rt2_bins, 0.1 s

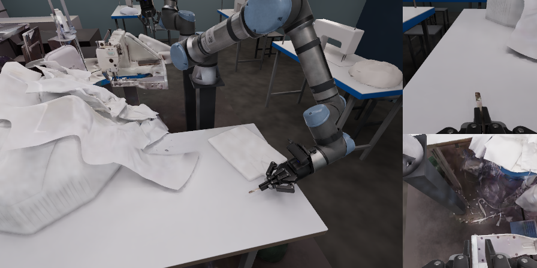R 245 8 334, -11 40 -91, 99 -6 -15, 21. L -57 945 18, 90 8 -43, 8 -100 0, 5. Camera 251 1348 616, -17 -77 -62, -98 21 0

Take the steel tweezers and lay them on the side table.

0 128 128 128 128 128 128 191 129 128 125 128 128 128 255
